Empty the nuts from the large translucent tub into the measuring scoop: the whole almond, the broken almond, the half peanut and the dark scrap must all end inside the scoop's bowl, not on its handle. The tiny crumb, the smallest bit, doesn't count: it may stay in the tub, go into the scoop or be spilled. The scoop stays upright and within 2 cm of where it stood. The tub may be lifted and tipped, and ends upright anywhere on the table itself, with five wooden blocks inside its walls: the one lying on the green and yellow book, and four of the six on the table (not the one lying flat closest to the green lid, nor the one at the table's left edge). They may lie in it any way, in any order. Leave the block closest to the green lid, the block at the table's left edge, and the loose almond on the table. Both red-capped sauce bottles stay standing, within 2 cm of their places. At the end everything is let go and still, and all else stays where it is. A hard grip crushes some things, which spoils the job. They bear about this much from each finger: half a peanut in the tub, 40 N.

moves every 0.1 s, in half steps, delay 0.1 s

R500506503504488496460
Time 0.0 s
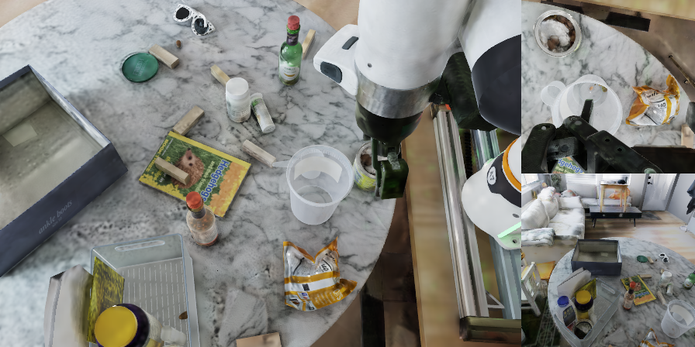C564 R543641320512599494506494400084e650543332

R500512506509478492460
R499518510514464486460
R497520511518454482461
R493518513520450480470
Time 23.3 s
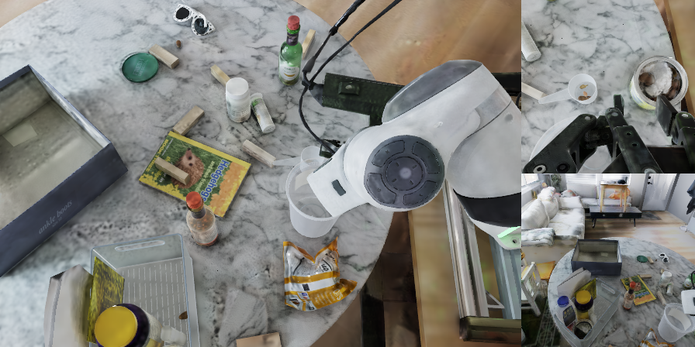C564 R543664342510584552598501478034e629536331

R512502578475496508500
R512506589473496510500
R511504576479496507500
R510506578479498507500
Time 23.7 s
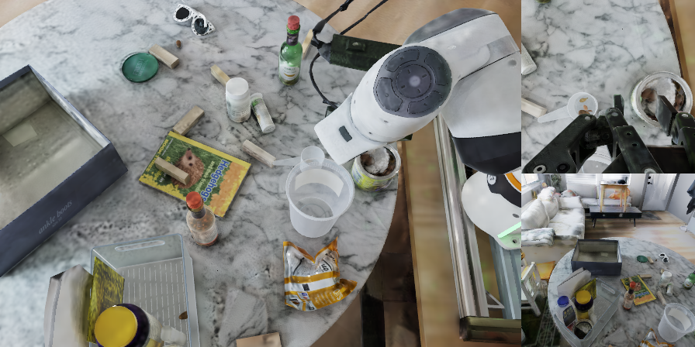C564 R545665354508591541597502476034e638539333

R505508579477498508500
R504510589475498508500
R505510576479498507500
R503512579477498506500
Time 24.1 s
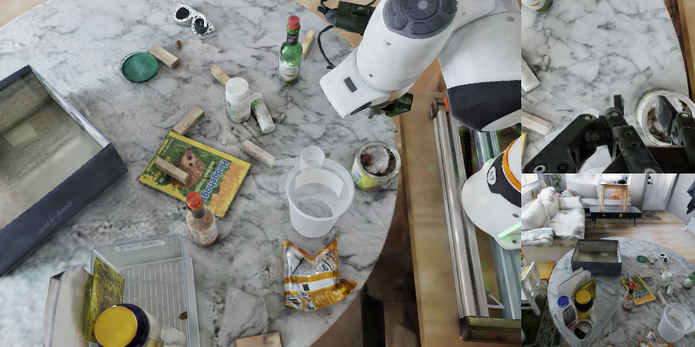C564 R546666365504596529596504474034e643540334

R497514582477498506500
R493518595475498506500
R493516583480498503500e457490545
R488520588479500501500e442486552
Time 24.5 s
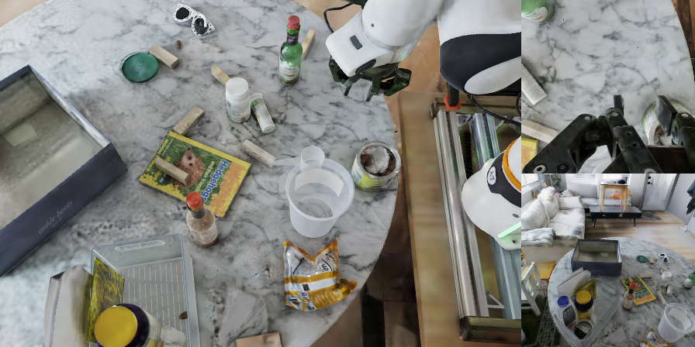C564 R546668375498599517596506472034e643541337

R484522592477500500500
R478526597473500501500
R480522585479498499500
R478526592482498499500
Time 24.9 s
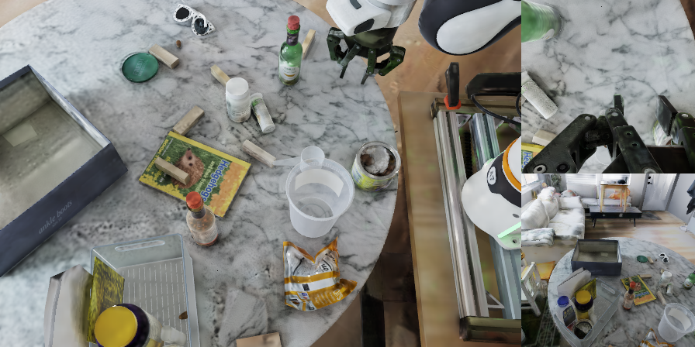C564 R545670386494600503595507469034e638540344

R478526595479498499500
R477528605477498500500
R483524593483498497500
R484522600486496497500
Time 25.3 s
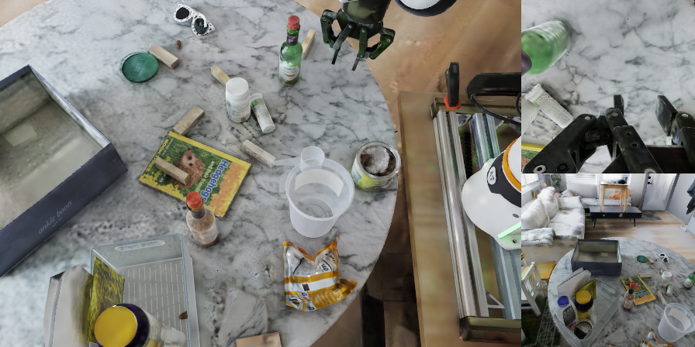C564 R542673397489599490594507466034e629539351

R487524589486496494500
R488516579489494494500
R487502578493494493500
R488498573496492493500
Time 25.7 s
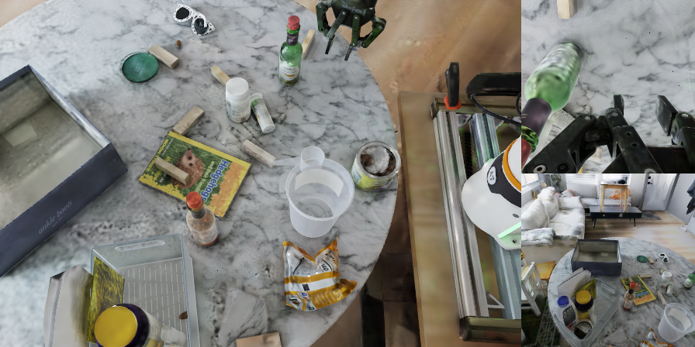C564 R541677406485597479593506463034e616539356

R488492562494492494500e488518551
R486494571486494500500e535540601
R483500582476498504500
R477508596469502508500
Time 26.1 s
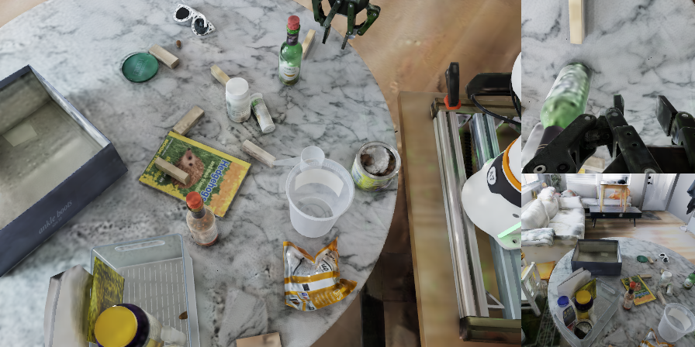C564 R540678415488597478594504465034e611541362

R476510583472504508500
R473514586470504507500
R473514589472502506500
R471510593473502504500
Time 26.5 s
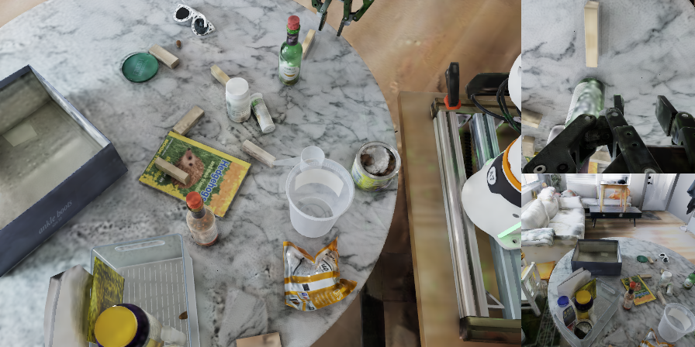C564 R538681425482592465592504462034e619551379

R473508592477500503500e511598602
R478506583479500501500e504590586
R483504573483500500500
R487504566487500499500
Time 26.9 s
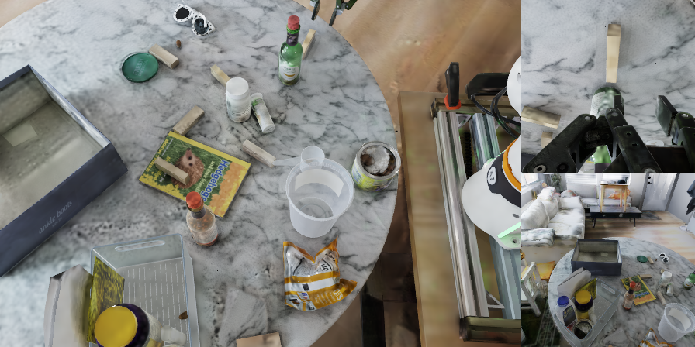C564 R535683435477586454592503460034e622562392

R491500557490498496500
R494498551494498494500
R496496547496496493500
R498494544497496492500
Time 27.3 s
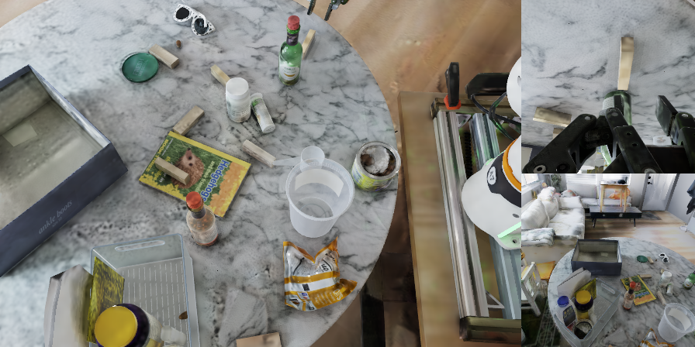C564 R533684440474582449591503458034e623570398

R501494544497496492500
R501494544497496492500
R504494538500496492500
R504492533500496492500
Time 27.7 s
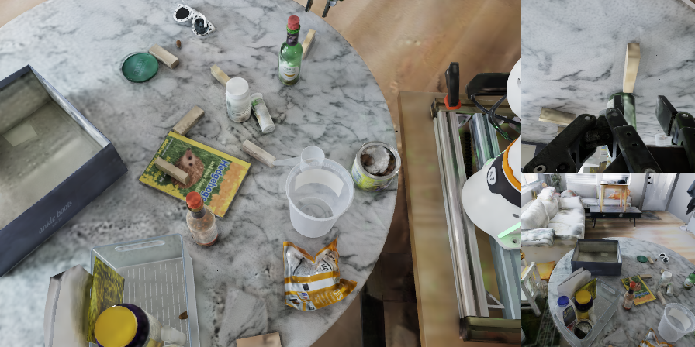C564 R532685442473580447591502458034e622573400

R507492527503496492500
R507490524503496492500
R508490523504496490500
R508490523504496490500
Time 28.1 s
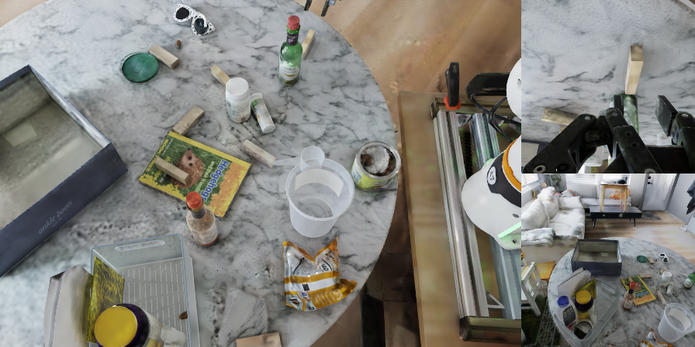C564 R532685443473580446591502458034e622575401

R506490520503496492500
R504492516503498494500
R503494508
R506498503
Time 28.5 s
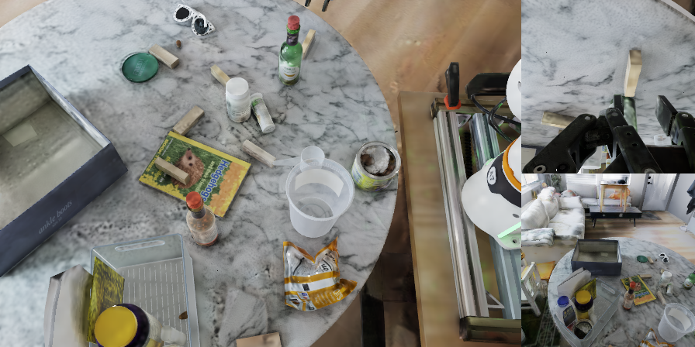C564 R532684446476581447591500459034e620575402

R507500499
R506500497
R503498497
R501498496
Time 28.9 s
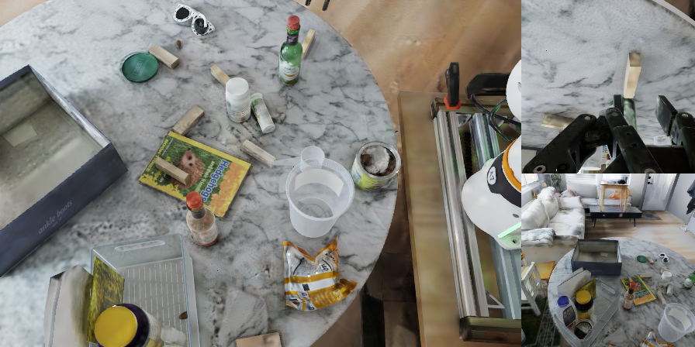C564 R533684447477581447591499459034e619575402

R501498496
R501498496
R501498496
R501498496
R501498496
R501500496
R499524487500496500500
R496546482500494500500
R496548484501492501500
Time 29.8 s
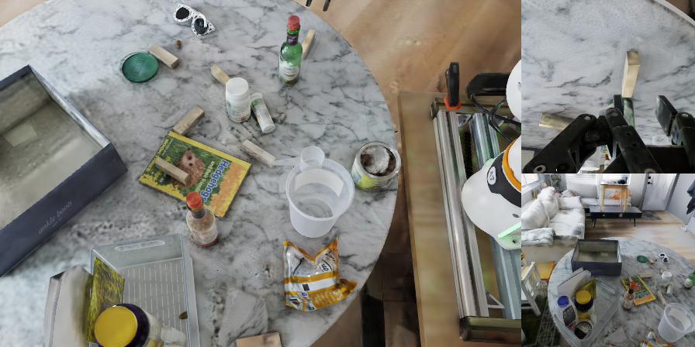C564 R533685445478581446592499460034e619575401

R490556490503494503500
R484556496503496506500
R483552500503498506500
R484540504503498506500
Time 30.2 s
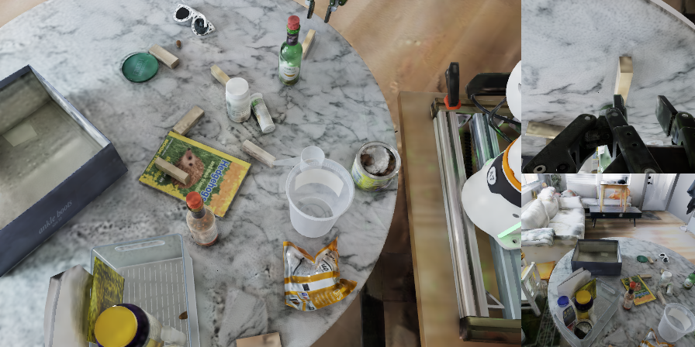C564 R534690442481582445593496462034e619576402

R483530508503498506500
R486520511504498507500
R484516513504498507500
R484526510504498507500
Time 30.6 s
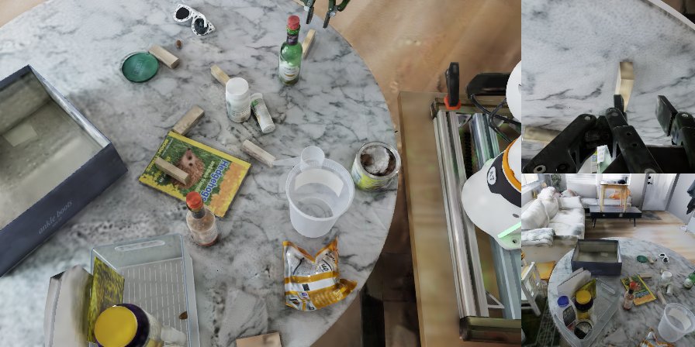C564 R534692441481581445593496462034e618577403

R484532507503498506500
R486536503
R487530501
R487528504e507524513
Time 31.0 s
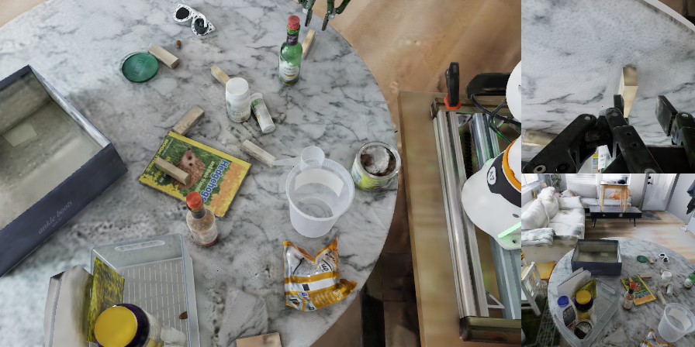C564 R533695441481582446593497463034e618578403

R487526504e507524513
R487528504
R484526501500502506500
R486520503500502506500
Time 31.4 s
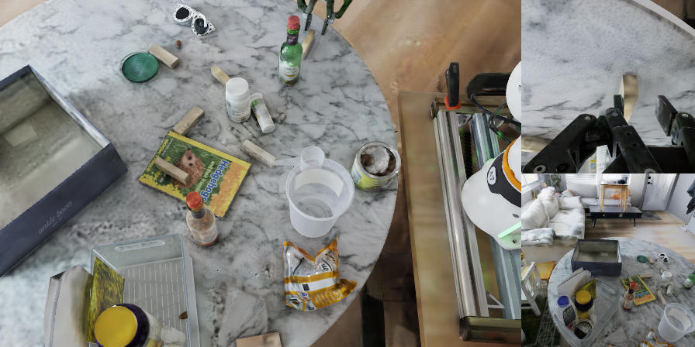C564 R533698440481582446593497464034e618580404

R487516504
R489510506
R489508506
R490508507
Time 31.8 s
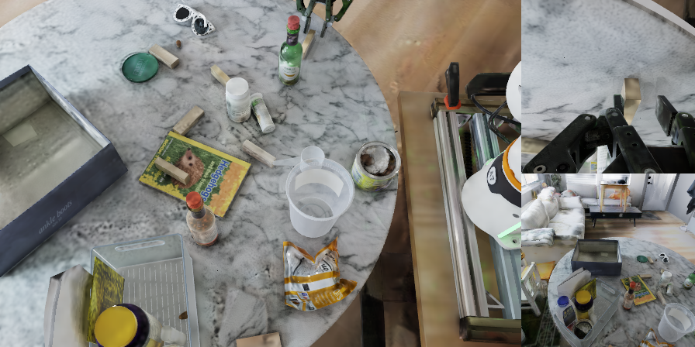C564 R533699440481582445593498464034e618581405

R490508504
R492504503
R493502504
R496498504
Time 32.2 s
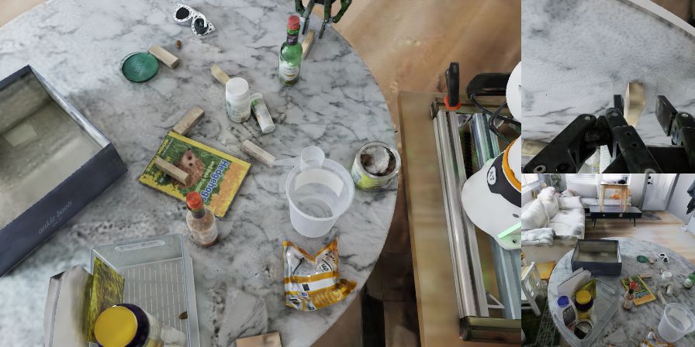C564 R532700440480582446593499463034e618582405

R499496504
R500496503
hold
hold
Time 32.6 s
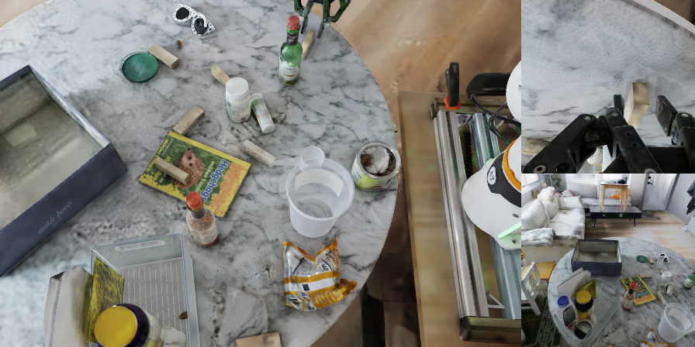C564 R531700441479582446593500463034e619582406

hold
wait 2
R501500499500500500466
R501500499500500500466
R501500499500500500469
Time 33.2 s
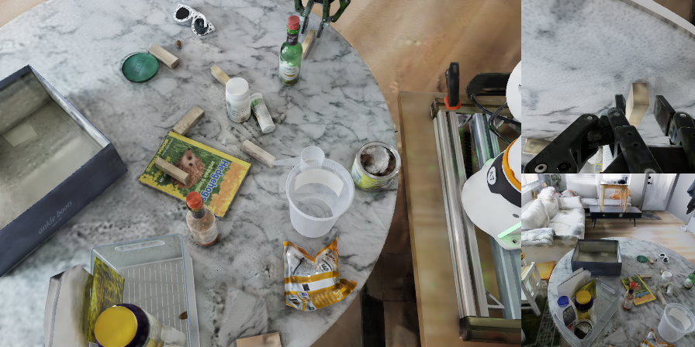C564 R531700441479581446593500463027e619582406

R501498499500500500478
R501500499500500500485
R501500499500500500485
R501500499500500500485
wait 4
R503470503
R506442509
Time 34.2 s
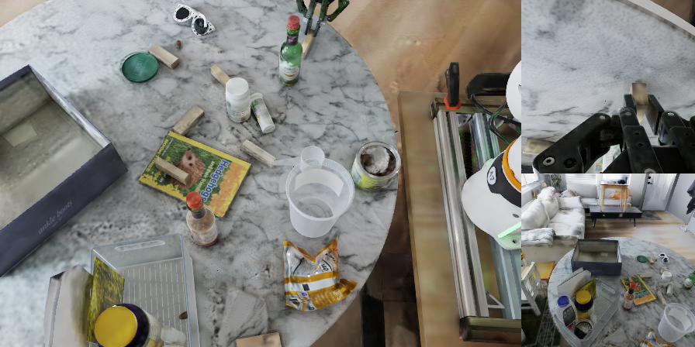C564 R531700441478581446593500463014e619582405

R518416493503504494490
R533400476506510489490
R550394437511520480490
R564398400514526475490
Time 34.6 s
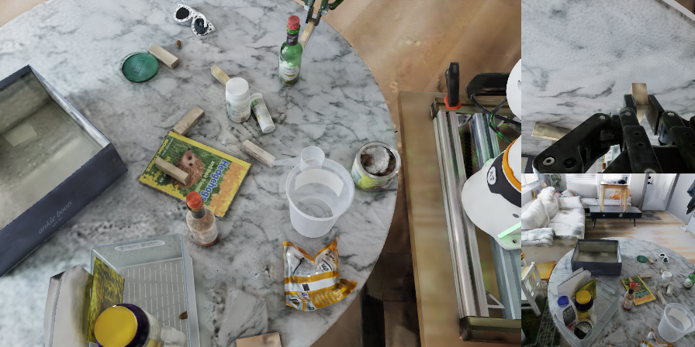C564 R532690442477582448592501461014e622576402

R578406377520532469490e518320336
R588416367523534466490e495316302
R594426367524536465490
R584462400519530468490
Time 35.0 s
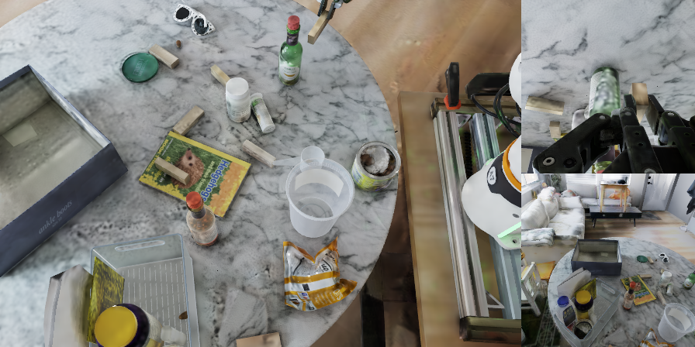C564 R536672427476586455587498450014e627557385

R577482427519526468490
R570500439517524469490
R554492435516526473490e502458391
R547490428516528473490e553480414
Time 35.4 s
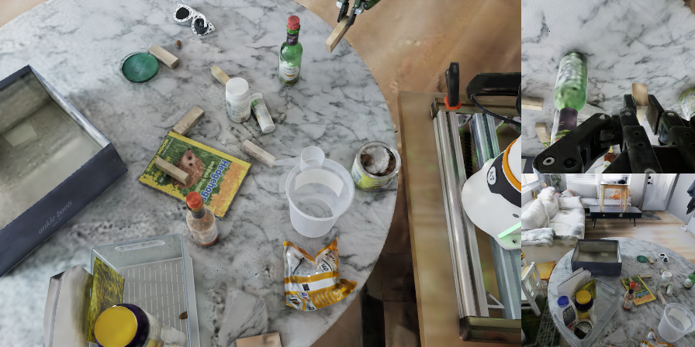C564 R545664414483592464581492442014e625541361

R536482420516530479490
R520480438511526492490
R505472431510526496490
R499472422510526496490
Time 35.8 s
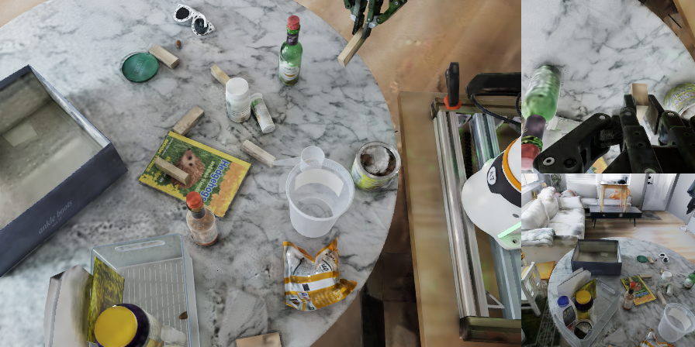C564 R550662404494596473573486433014e630539350

R498472407510528493490
R497480421509522494490
R495486418509522494490
R495488415509522492490
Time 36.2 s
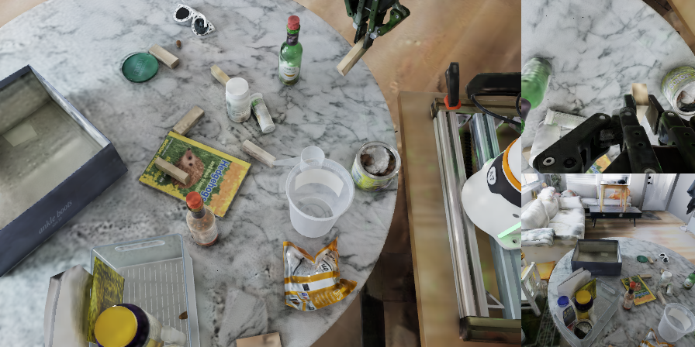C564 R549657393495598480566488425014e639540344

R490490405509524489490
R493494422506520492490
R493494422506520489490
R493496419507522487490
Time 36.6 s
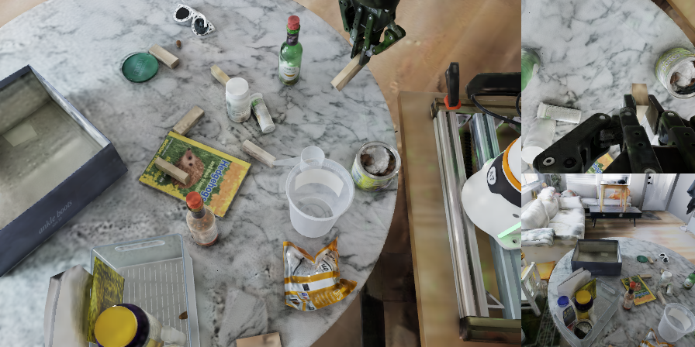C564 R546655382498599486558490420014e643541339

R489494409507524484490
R493498425506520489490
R492496421504520487490
R488496414504522487490
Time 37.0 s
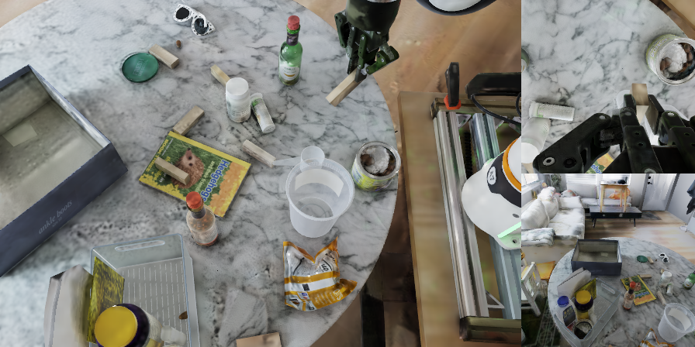C564 R543653372503600492551492414014e644541337

R482492400503524486490
R485496414500520489490
R485494411501520487490
R482494411503522486490
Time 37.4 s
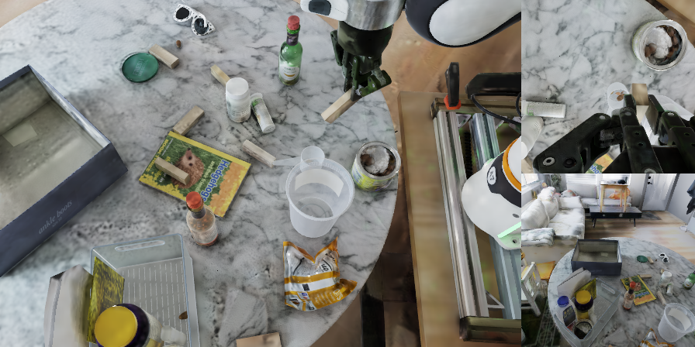C564 R540652361508600497543494410014e643540335

R478490401504524484490
R479492419503520486490
R478494418501522484490
R478494418501522482490
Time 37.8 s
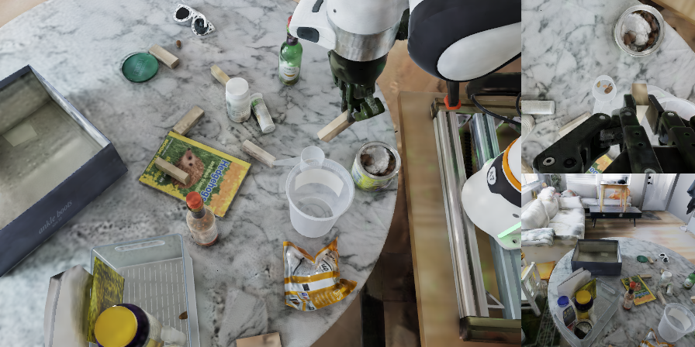C564 R538650349512599501535497407014e640539334

R475494415501522482490
R475494418503520483490
R478496429501518484490
R482498439500516486490
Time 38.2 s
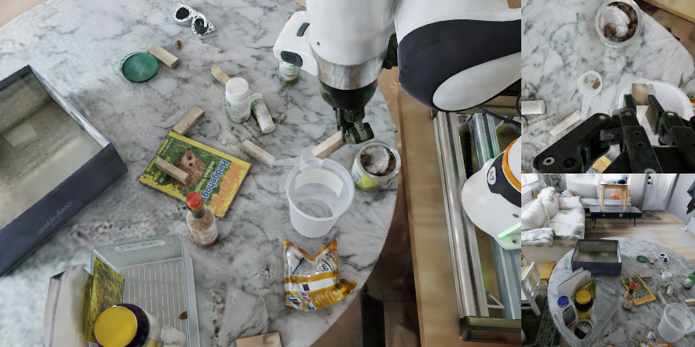C564 R535649339517599504528499404014e635538333

R486498449499516487490
R489498455499514487490
R493500459497512489490
R493500462497512489490
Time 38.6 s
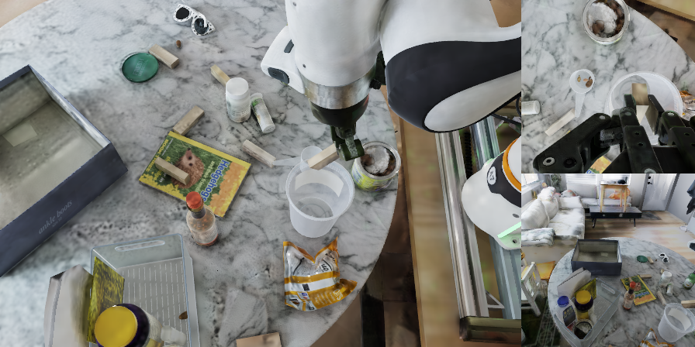C564 R533648334520598506523501403014e630537332

R493500462496512490490
R494500463496510490490
R494500463496510490490
R497500469496508490490
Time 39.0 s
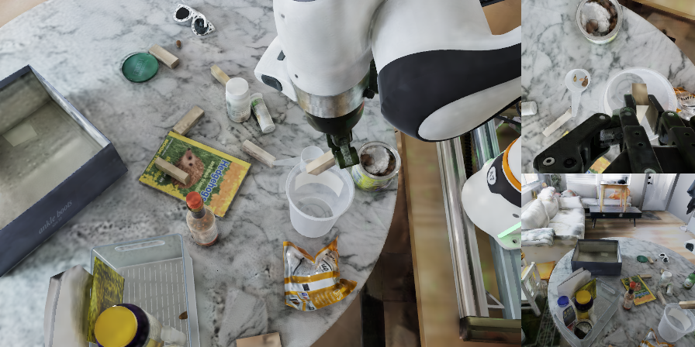C564 R531648331522597506521501402014e628536332

R499500473497508492490
R500502477496506493490
R501502479496506493490
R503502480496506493490
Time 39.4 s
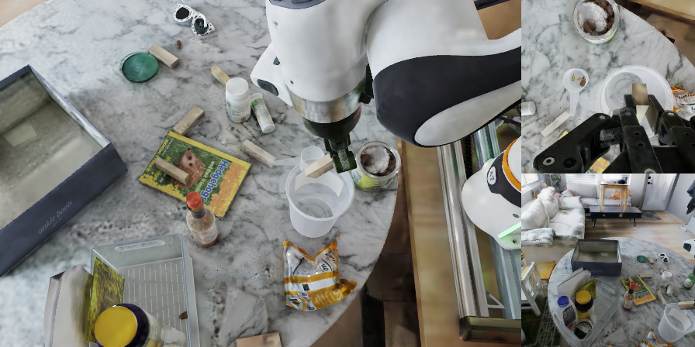C564 R531647330523597506520502402014e626536332

R503502480494506494490
R501502484494506494490
R500502492496504496490
hold
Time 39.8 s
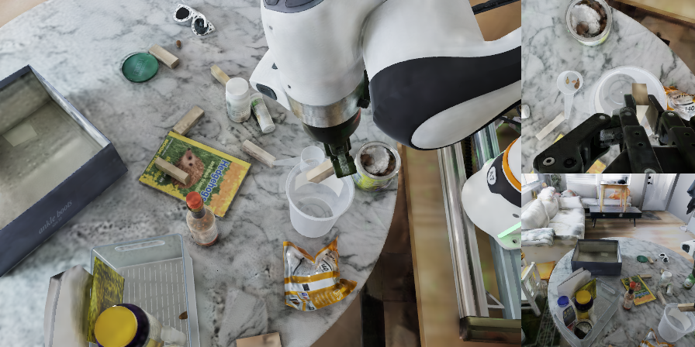C564 R531648327525597504518500402014e625536332

hold
hold
R501526499
R500552497
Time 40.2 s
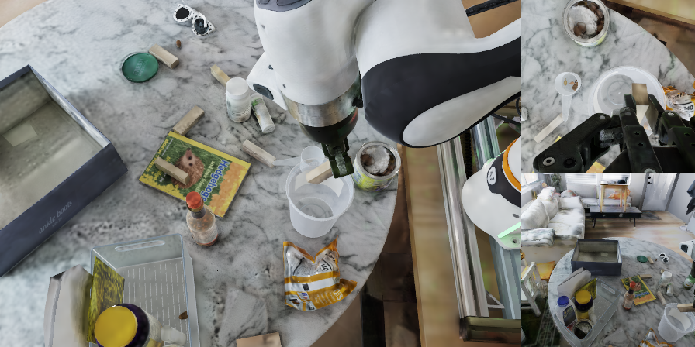C564 R531648327526596503517499401014e623536332

R500578497
R499598499
R500608500
R501608501
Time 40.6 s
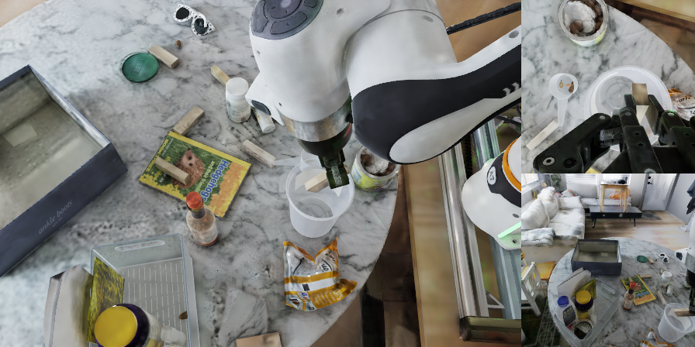C564 R531657327528596503517498401014e618535332

R501580501
R501570501
R499562501501500507490
R499560501501498507490
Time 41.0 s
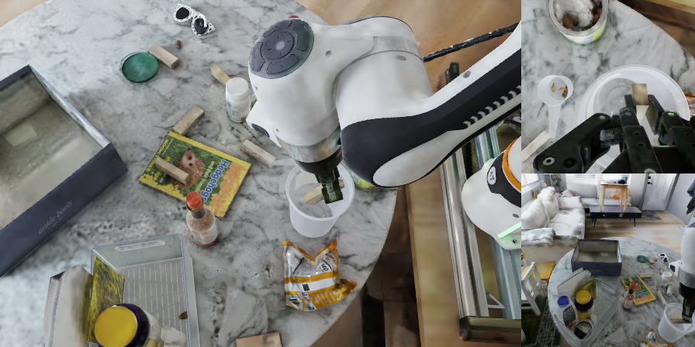C564 R531669327529596503517498401014e609535332

R501548501501498507490
R503544503500498506490
R501538504500498506490
R501534504501498507490
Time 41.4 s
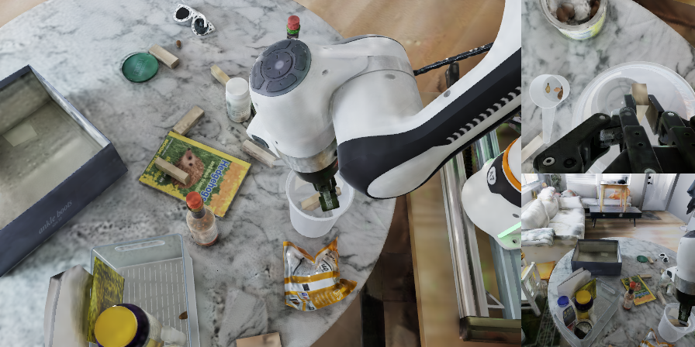C564 R531675327528596503517498401014e604536331

R503532503501498507490
R503530503501498507490
R503530503501498507490
R503528503500498506490
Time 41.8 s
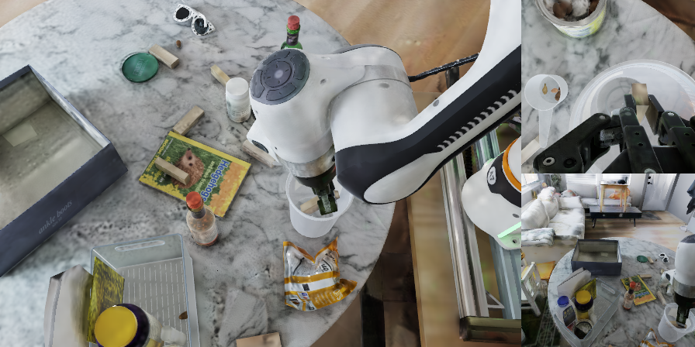C564 R531679327528596503516498401014e601536331

R503526503500498506490
R503520503500498506490
R503514503501498507490
R501508501501498507490
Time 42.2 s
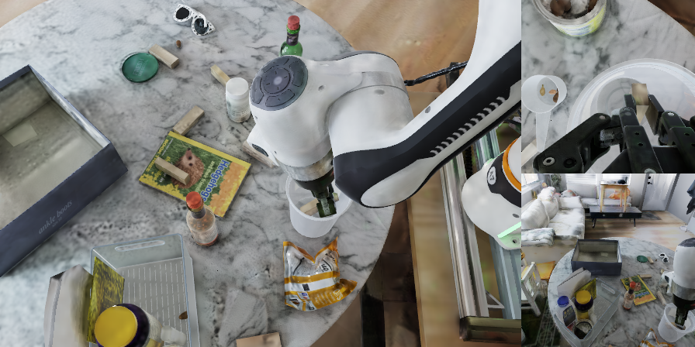C564 R531681327529596503516498401014e599537331

R501506501501496507490
R503506503501496507490
R501506504501496507490
R504504504500498506490
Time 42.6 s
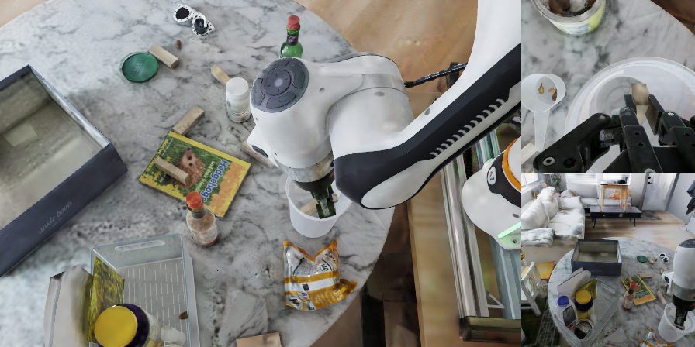C564 R531682326528596503516498401014e599537331

R504502504
R504498504
R501494504
R501494504
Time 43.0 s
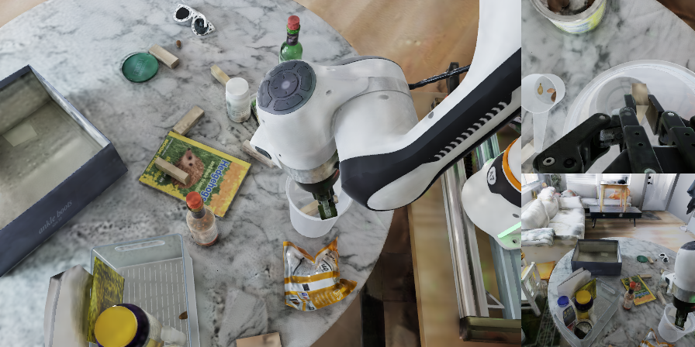C564 R531683326526596503517499401014e599537331

R500494503
R500496503
hold
hold
